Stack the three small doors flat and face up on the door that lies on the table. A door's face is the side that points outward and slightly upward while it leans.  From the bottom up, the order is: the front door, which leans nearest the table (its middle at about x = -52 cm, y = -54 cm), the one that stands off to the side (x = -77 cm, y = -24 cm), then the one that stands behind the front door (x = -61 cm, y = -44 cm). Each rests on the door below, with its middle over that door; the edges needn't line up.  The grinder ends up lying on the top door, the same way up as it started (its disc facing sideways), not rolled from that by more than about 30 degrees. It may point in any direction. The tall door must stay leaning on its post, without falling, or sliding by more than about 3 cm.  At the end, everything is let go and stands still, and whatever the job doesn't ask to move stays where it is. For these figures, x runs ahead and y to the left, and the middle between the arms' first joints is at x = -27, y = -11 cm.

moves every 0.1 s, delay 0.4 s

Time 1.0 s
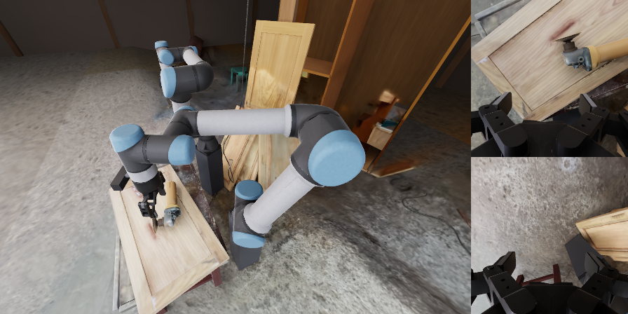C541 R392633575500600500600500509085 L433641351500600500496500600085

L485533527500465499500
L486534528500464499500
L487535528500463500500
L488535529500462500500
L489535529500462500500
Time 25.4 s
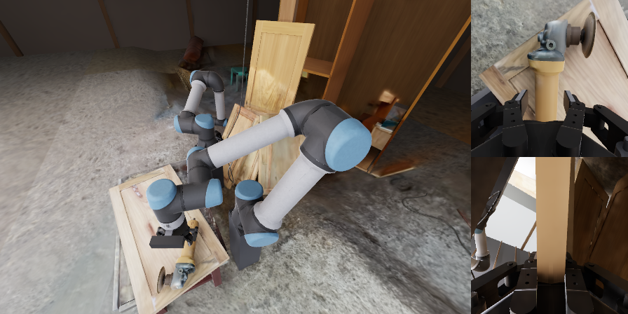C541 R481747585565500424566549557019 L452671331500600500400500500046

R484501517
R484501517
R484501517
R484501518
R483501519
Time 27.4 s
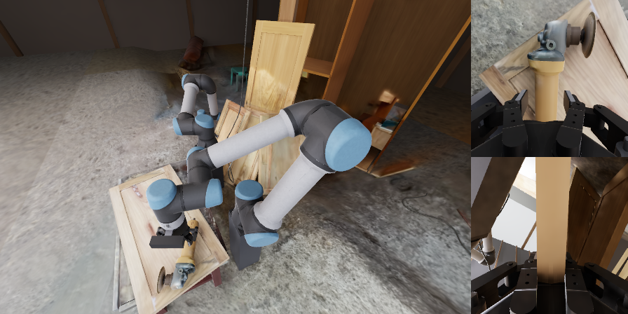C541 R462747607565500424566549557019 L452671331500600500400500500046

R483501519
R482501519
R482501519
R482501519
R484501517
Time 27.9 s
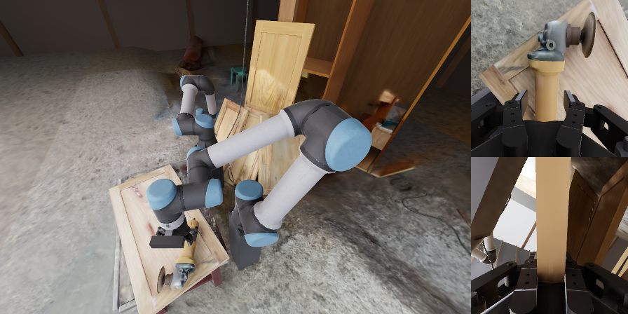C541 R458747612565500424566549557019 L452671331500600500400500500046

R484500517
R484500517
R483500518
R482501519
R482501519
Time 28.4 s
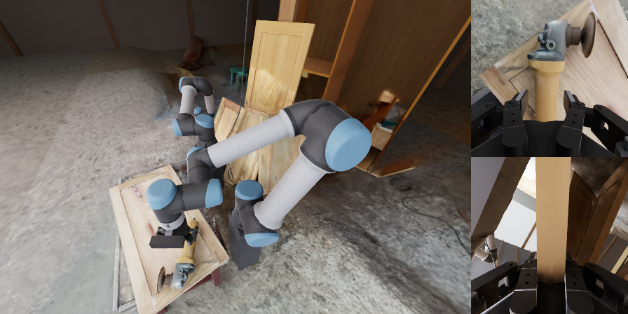C541 R453747617565500424566549557019 L452671331500600500400500500046

R482501519
R482501519
R484500517
R483500517
R483500517
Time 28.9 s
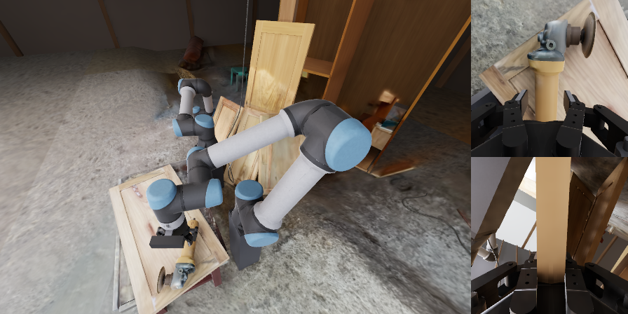C541 R449747623565500424566549557019 L452671331500600500400500500046

R483500518
R482501519
R482501519
R482501519
R481500519
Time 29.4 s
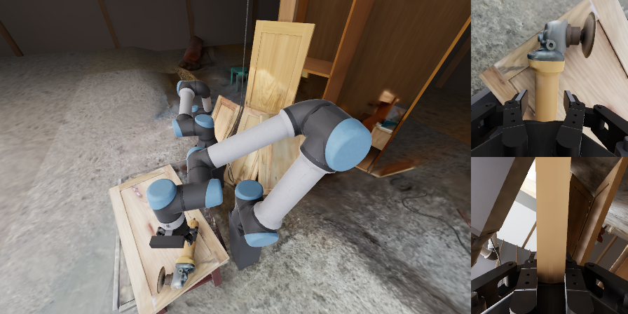C541 R444747628565500424566549557019 L452671331500600500400500500046

R483500517
R484504509498500502490
R484508502495500505490
R485512496493500508490
R484515492491500510490
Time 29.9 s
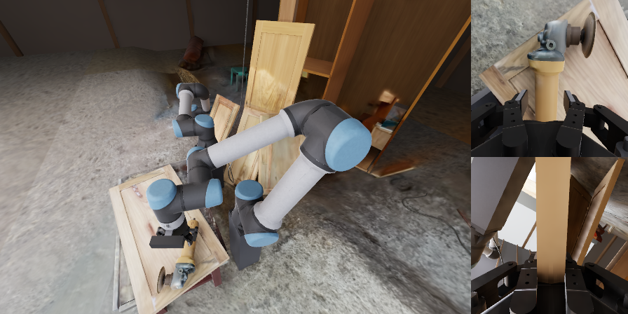C541 R440747633565500424566549557019 L452671331500600500400500500046

R486515491492500510490
R486517491492500510490
R487518491492499509490
R487519491492499509490
R487520491492499509490
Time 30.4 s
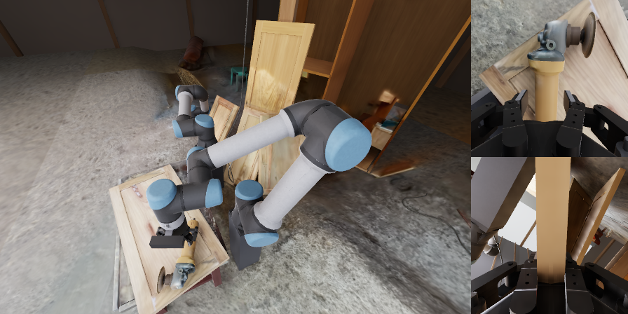C541 R436749634565500424563556554019 L452671331500600500400500500046

R487521491492500509490
R489519492493500508490
R489520493493500508490
R490521494493500508490
R490522494493500509490
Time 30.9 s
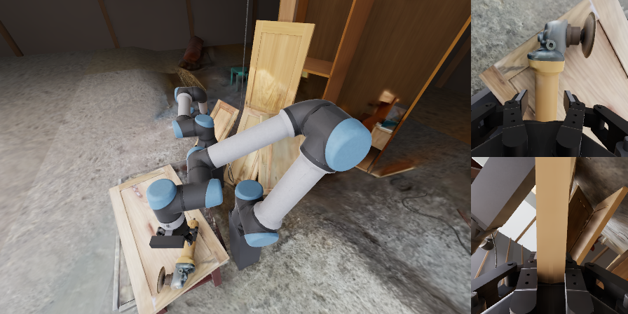C541 R432755631565499424557567548019 L452671331500600500400500500046

R490523494493500509490
R490523493493500509490
R490523493493499509490
R491519494495499507490
R478502497497499506490
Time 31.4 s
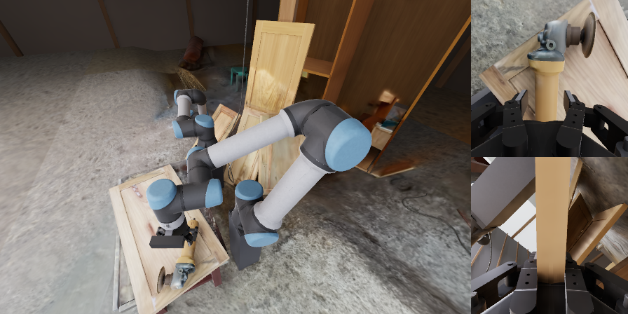C541 R430760629565499424551574543019 L452671331500600500400500500046

R464486499500499505490
R449470500501499506490
R438458500502498506490
R430450497503498507490
R444459497502498505490
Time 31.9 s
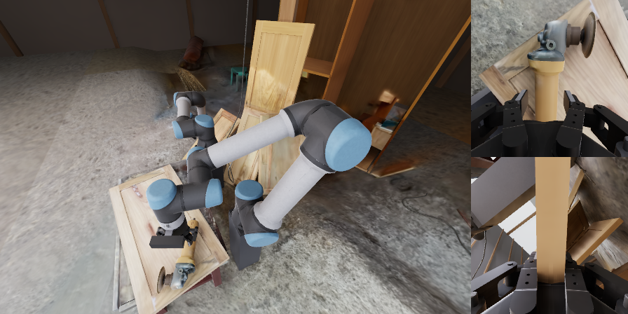C541 R427765627566500425545581539019 L452671331500600500400500500046

R441456494502498506490
R438453491502498506490
R432448487503498507490
R445457489502498506490
R443454485502498507490
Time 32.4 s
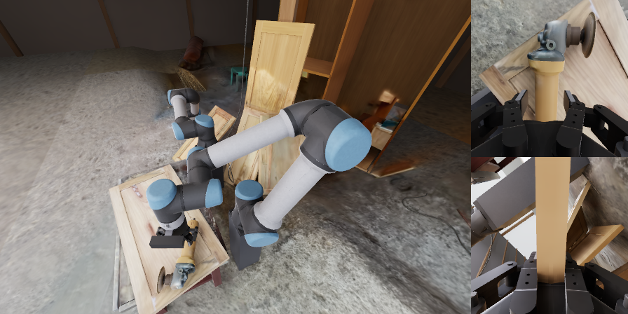C541 R410755626567505426539582541019 L452671331500600500400500500046

R441452481502498507490
R435447476502497508490
R448457480502498506490
R445454476501498507490
R444452472501497508490
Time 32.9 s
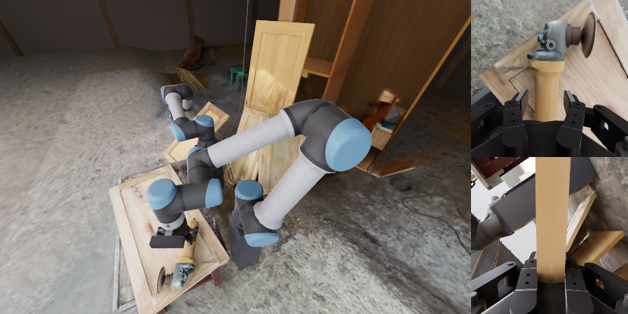C541 R393742623568510427534584543019 L452671331500600500400500500046

R439447467501497509490
R451457473501497507490
R450454468501497508490
R448452465501497508490
R445447458501497509490
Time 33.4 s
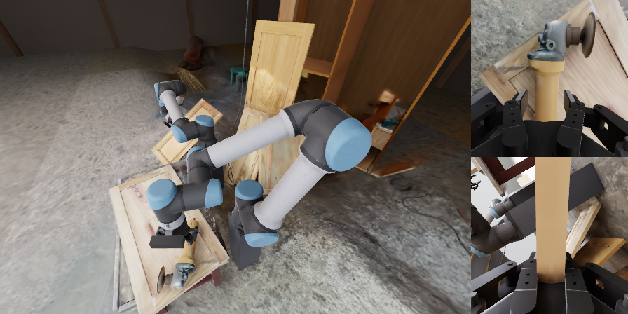C541 R376729616568516429527585545019 L452671331500600500400500500046

R456457465500498507490
R454455461500497508490
R454453457500497509490
R451448451500496510490
R461457460500497508490
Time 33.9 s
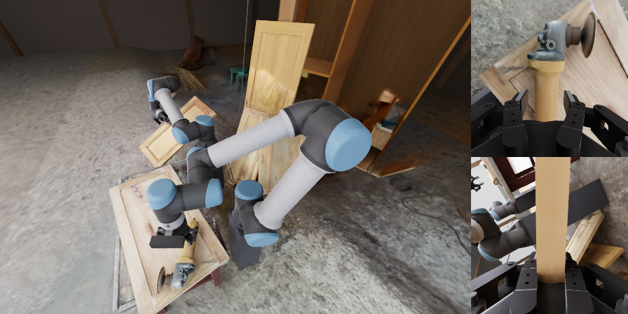C541 R361716607569523431518587547019 L452671331500600500400500500046

R461454455500497508490
R461452451499497509490
R459448444499496510490
R467457454499497508490
R467455450499497509490
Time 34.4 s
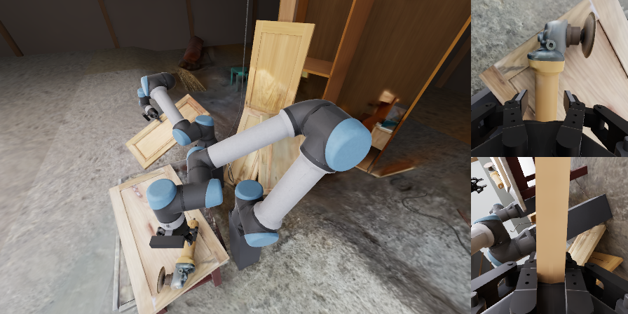C541 R348703594569528433509588547019 L452671331500600500400500500046

R468453446499496509490
R466448438498496510490
R473457450499496508490
R474455445498496509490
R475453441498496510490
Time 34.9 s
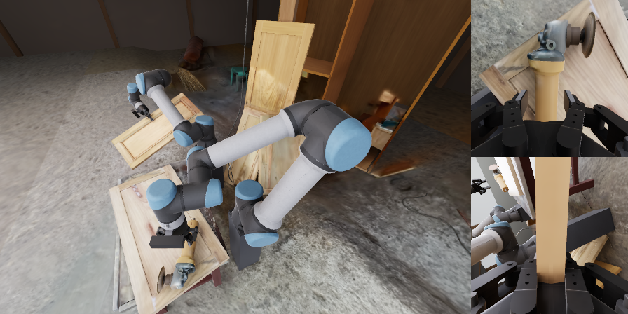C541 R337690580568534435501589546019 L452671331500600500400500500046

R476449434497496511490
R481458446498497509490
R482456442498496509490
R484454438497496510490
R484449431497495511490
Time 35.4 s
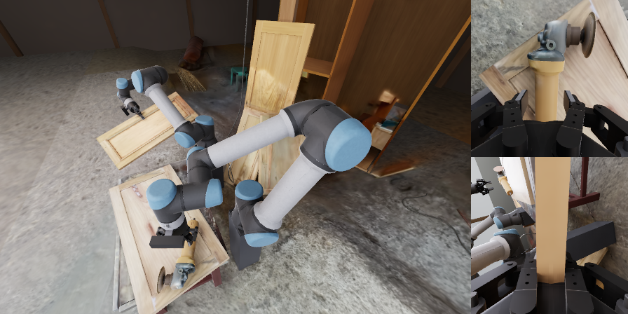C541 R328676562567539437490589544019 L452671331500600500400500500046

R488458444497496509490
R490457441497496509490
R492456439497496509490
R494455437496495510490
R496454435496495510490
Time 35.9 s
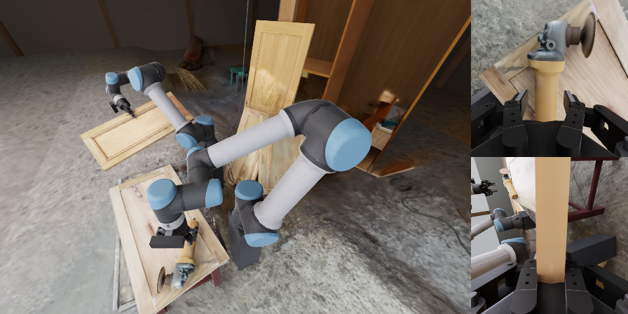C541 R323664546566543438480589541019 L452671331500600500400500500046

R498456438496495510490
R499458441496496509490
R500469456497497507490
R500478470498498505490
R500486482499499503490
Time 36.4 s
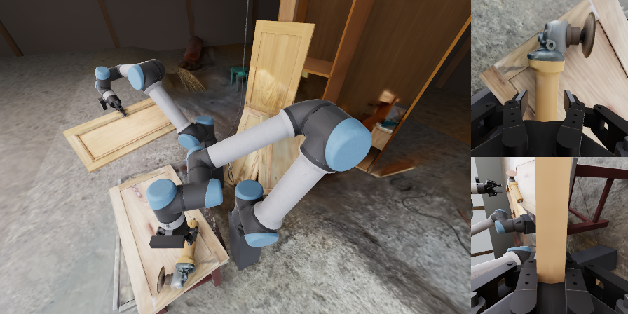C541 R321652529564547440471588537019 L452671331500600500400500500046

R500492490
R500494494
R500496496
R499496497
R499497498
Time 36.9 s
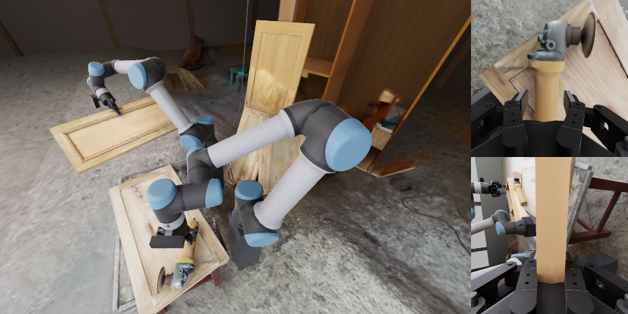C541 R321644517563549440465587534019 L452671331500600500400500500046

hold
hold
hold
hold
hold
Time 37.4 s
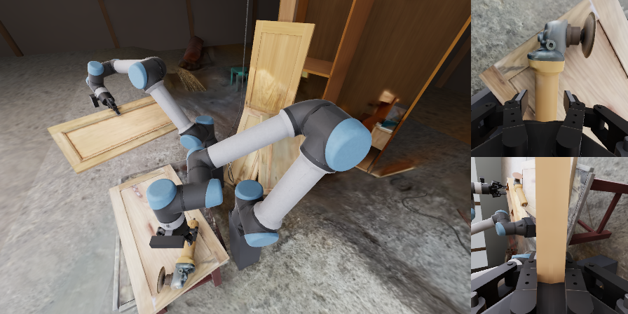C541 R321643516563549440464587533019 L452671331500600500400500500046

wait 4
R500503492
R501508466501497500490
R503516427502494501490
R512524381503490501490
R512521393502492501490
R526526362502489501490
R524520394501492501490
R543525364502489501490
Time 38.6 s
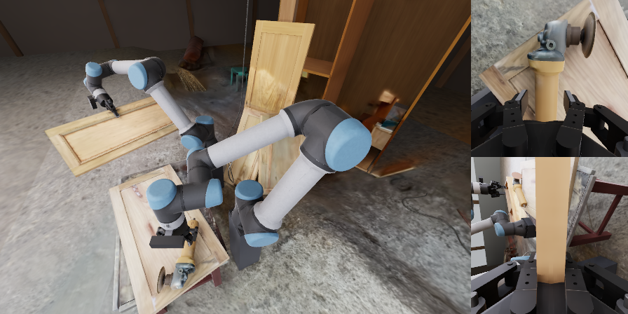C541 R321645505565550443462586533019 L452671331500600500400500500046

R537519394501492501490
R561524365501489501490
R551519396501491501490
R578523371500488501490
R564518402500491501490
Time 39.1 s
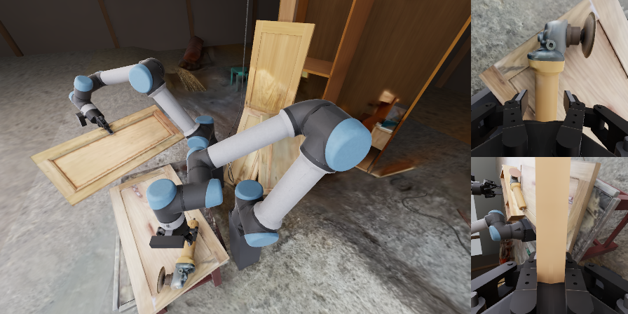C541 R327652472569552450458585531019 L452671331500600500400500500046

R590521385500489500490
R572516414500492500490
R594518404500490500490
R573513430499492500490
R587514426499491500490
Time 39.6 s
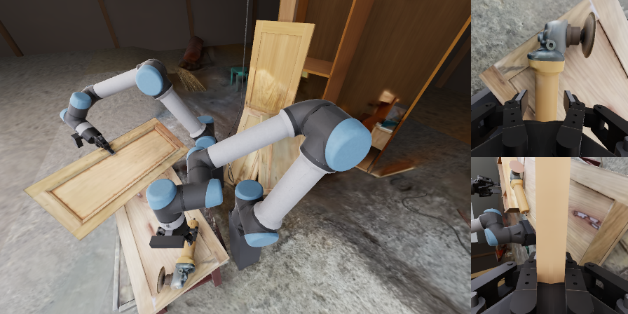C541 R344658437574553458454585527019 L452671331500600500400500500046

R589513432499491499490
R579511443499492499490
R559508460499494499490
R538505476499497500490
R521502487
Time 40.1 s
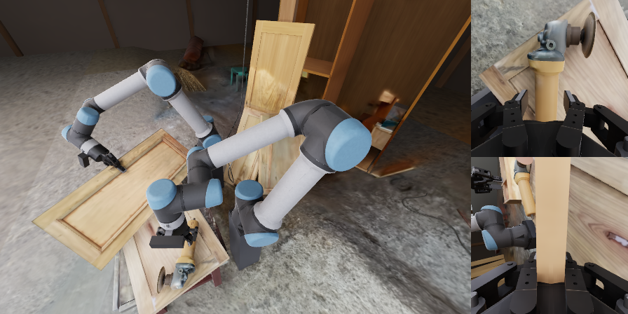C541 R368663411577553465452585523019 L452671331500600500400500500046

R511501493
R505500496
R503500497
R501500498
hold
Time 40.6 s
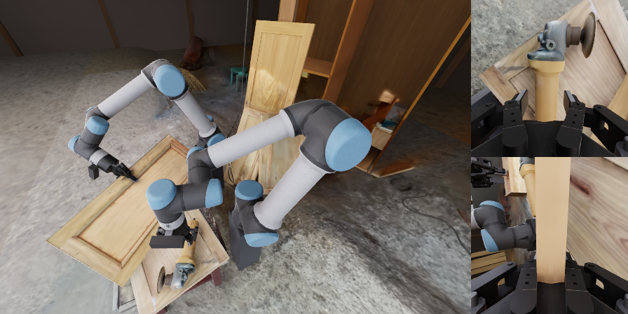C541 R385665400580552470451585519019 L452671331500600500400500500046

hold
hold
hold
hold
R500506501
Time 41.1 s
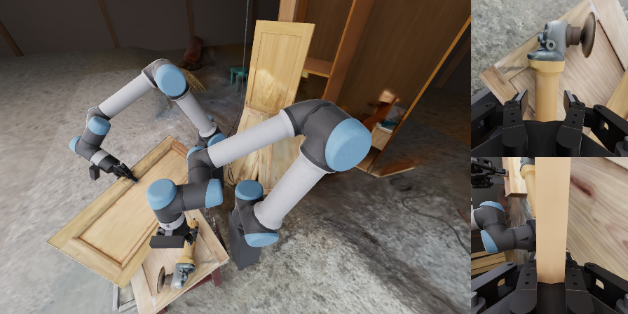C541 R386665399579552469451585519019 L452671331500600500400500500046

R500512501
R500518501500500499490
R500522501
R500521501
R499520501
R499519500
R500511500500500500519
R502504499501501502519
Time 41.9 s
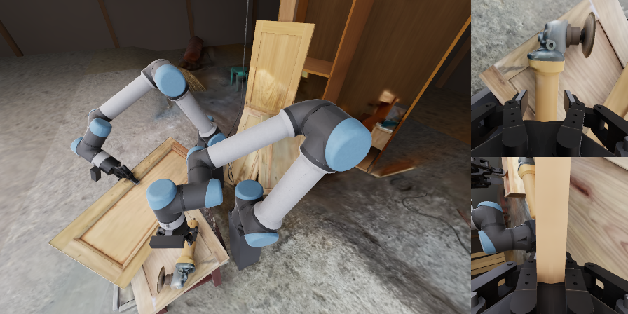C541 R386668399579552469451585519019 L452671331500600500400500500046

R497499502502501502527
R491495504502501501527
R486494506501500501527
R481493508501500501512
R483495507
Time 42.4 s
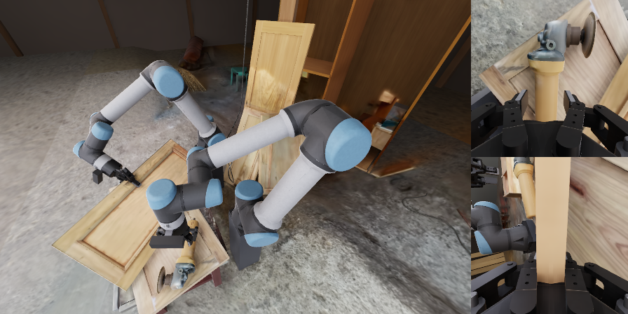C541 R386672399579552469451585519020 L452671331500600500400500500046

R482496508
R481496508
R479496509
R478496510
R481497508
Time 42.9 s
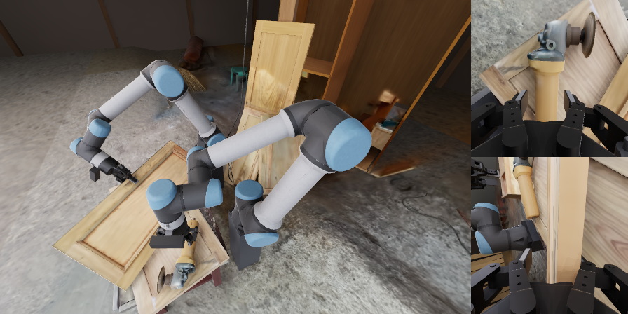C541 R383669400578554469450584520046 L452671331500600500400500500046

R484505507
R487512506
R488518506
R489523505
R489525505
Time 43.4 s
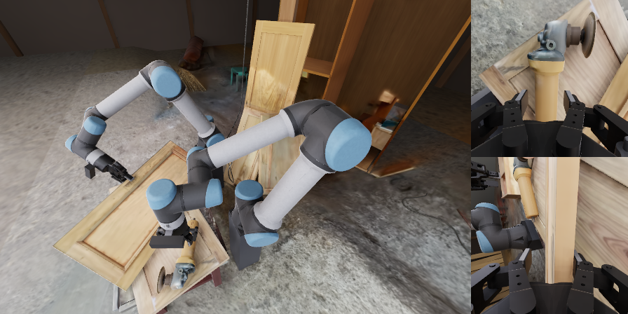C541 R377667402578554469450584520047 L452671331500600500400500500046

R489526505
R489527505
R492523505
R492523505
R493524505
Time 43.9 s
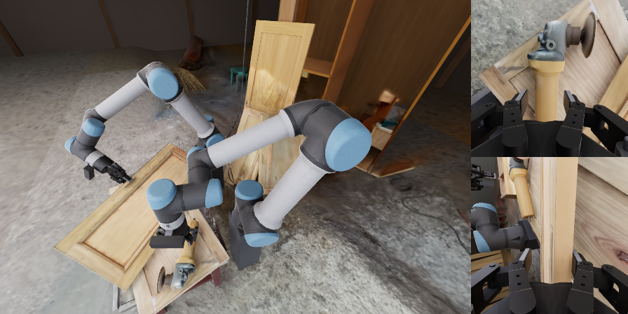C541 R374671403578554469450584520047 L452671331500600500400500500046

R493526505
R493528505
R493529505
R493529505
R493529505
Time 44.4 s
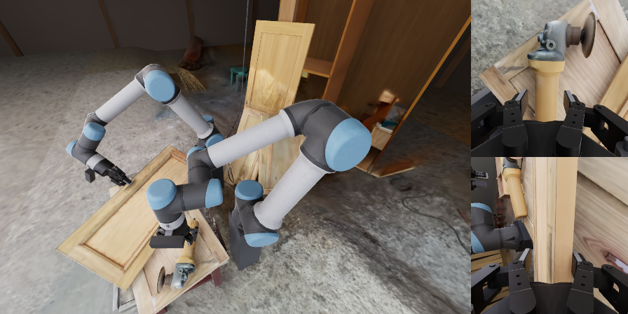C541 R372678404578554469450584520047 L452671331500600500400500500046

R495524504
R495524504
R496524504
R496526504
R496528504
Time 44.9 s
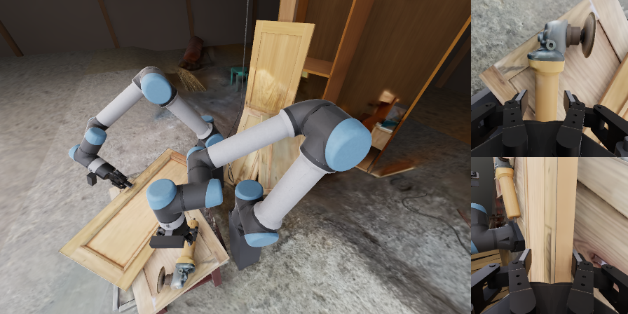C541 R370685405578554469450584520047 L452671331500600500400500500046

R496529504
R497530504
R497530504
R497525504
R493519506
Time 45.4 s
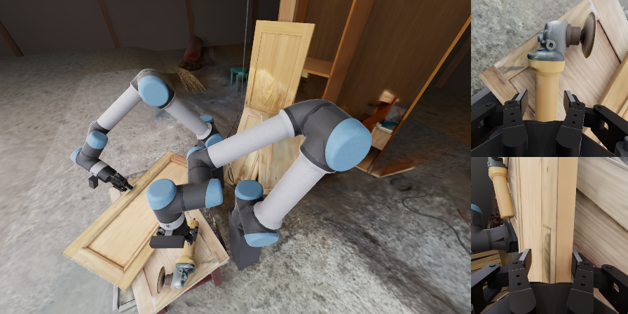C541 R369690405578554469450584520047 L452671331500600500400500500046

R488513508
R483509509
R479506510
R465492516
R451478521
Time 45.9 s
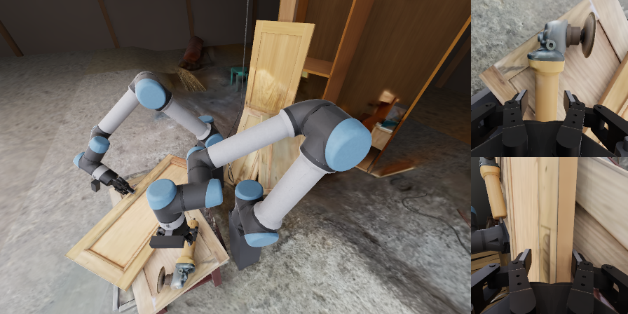C541 R368696406578554469450584520047 L452671331500600500400500500046

R443462525503499507500
R438450527506499513500
R452459522506499513500
R466470516505500510500
R480483511503500506500
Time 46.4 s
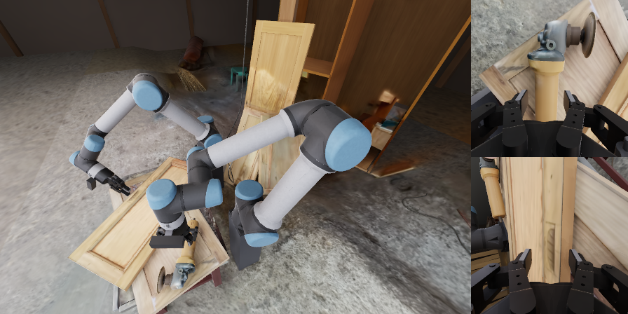C541 R360694409578554469450584520047 L452671331500600500400500500046

R489493507502500503500
R494498505
R496500503
R497501503
R498502502
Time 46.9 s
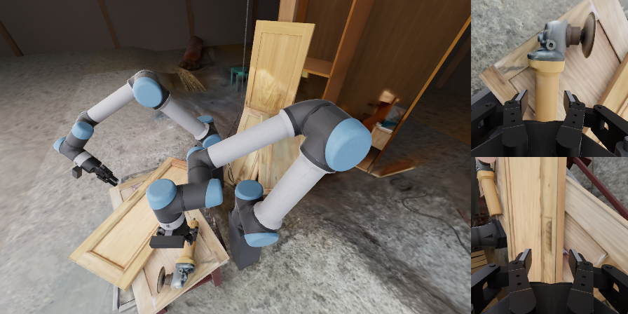C541 R347683414572563472442578524047 L452671331500600500400500500046

R499502501
R500502500
R501502499
R501502499
R501502499
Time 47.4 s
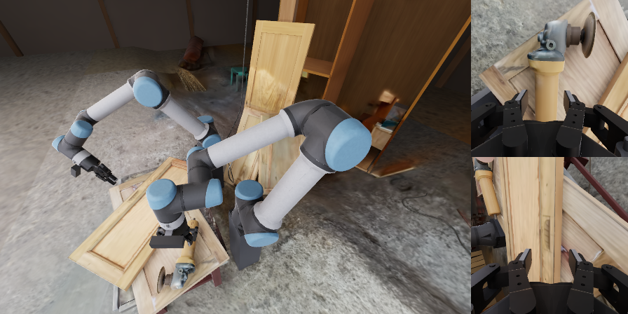C541 R346683415572564472441577524047 L452671331500600500400500500046

R501501499
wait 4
R499502504
R494507515502501500500
R486515532505503499500
R477525556508506498500
R469535581512509496500
R465545607515511494500
R472537590512509495500
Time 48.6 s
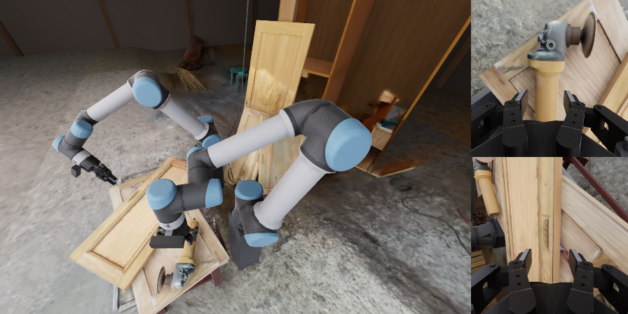C541 R345683416572564472441577525047 L452671331500600500400500500046

R474543609514511493500
R479548629516513491500
R485539607514511493500
R491545630516512490500
R496534598512509493500
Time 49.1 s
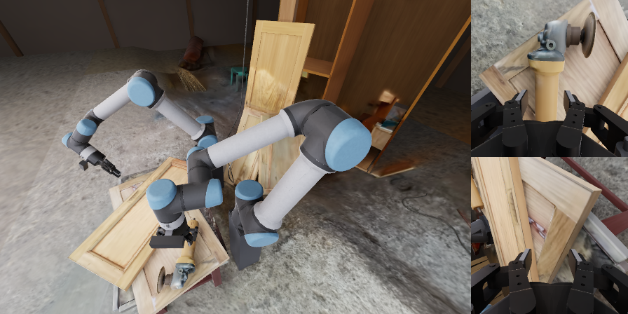C541 R337693439572564474446575538047 L452671331500600500400500500046

R505541624515511490500
R506531596511509492500
R518539625514512489500
R516529597511509491500
R532537626513512487500
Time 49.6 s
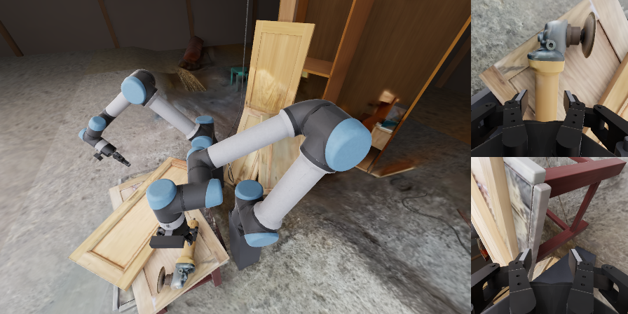C541 R332706473574562475458572555047 L452671331500600500400500500046

R527528597510509490500
R546535624512512486500
R539527595509509489500
R560533619511511485500
R550525591508509488500
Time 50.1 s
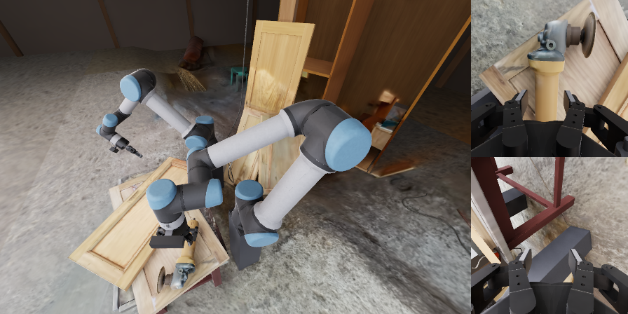C541 R336716506577558474471568567047 L452671331500600500400500500046

R574529612510511485500
R560522585507509488500
R585526601508511484500
R568520576506508488500
R594523588507510484500
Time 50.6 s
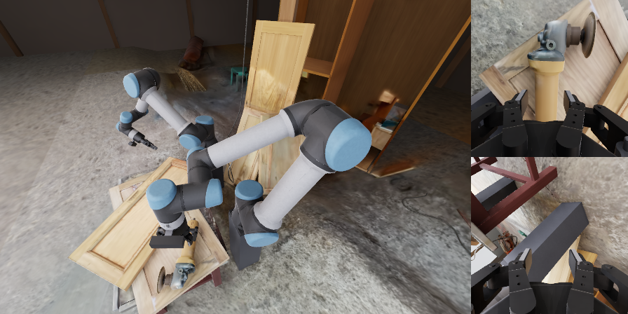C541 R349725539582550472488563577047 L452671331500600500400500500046

R575517566505507488500
R601520575505509485500
R625522577504511482500
R605518561503509485500
R624519557502510483500
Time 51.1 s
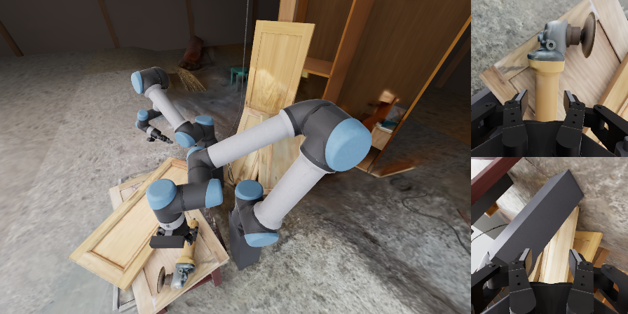C541 R374733568585539466506557582047 L452671331500600500400500500046

R593513538501507488500
R610514534500508487500
R625514528499509486500
R603511520499507489500
R614512512498508488500
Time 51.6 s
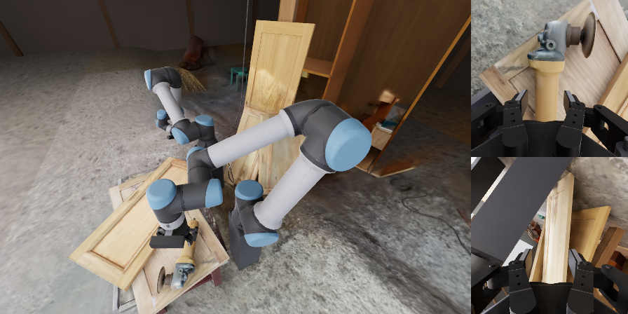C541 R407739588587527459523552582047 L452671331500600500400500500046

R618512503497508489500
R625512493496508489500
R599509491496506491500
R596509484496506492500
R590509478496506493500
